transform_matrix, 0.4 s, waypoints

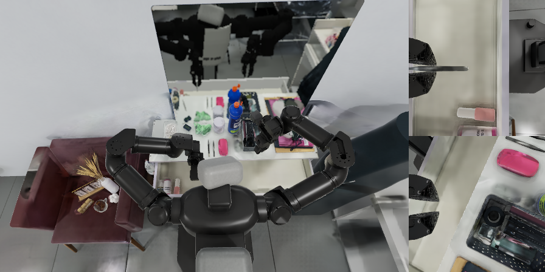R 331 -244 152, 0 0 -100, 43 -90 0, 16. L 286 99 35, 0 0 -100, 0 100 0, 8. Camera -185 39 1220, 50 1 -86, -1 -100 -2
right matrix: 0.904 0.427 0.004 0.331 0.427 -0.904 -0.001 -0.244 0.003 0.003 -1.000 0.152; gripper: 0.016
left matrix: -1.000 0.005 0.000 0.286 0.005 1.000 0.003 0.099 0.000 0.003 -1.000 0.035; gripper: 0.008

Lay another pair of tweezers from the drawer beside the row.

right matrix: 0.904 0.427 0.003 0.331 0.427 -0.904 -0.001 -0.244 0.002 0.002 -1.000 0.152; gripper: 0.017
left matrix: -1.000 0.010 0.013 0.390 0.010 1.000 0.006 0.071 -0.013 0.006 -1.000 0.031; gripper: 0.000
